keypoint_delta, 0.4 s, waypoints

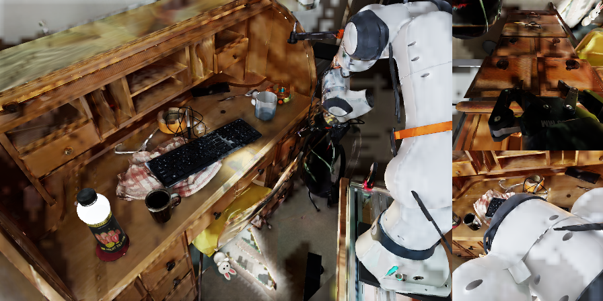R 340 818 962, -48 77 41, -64 1 -77, 88. Camera 750, 0 70 71, 100 0 0

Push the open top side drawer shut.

R499504503499500500498498501
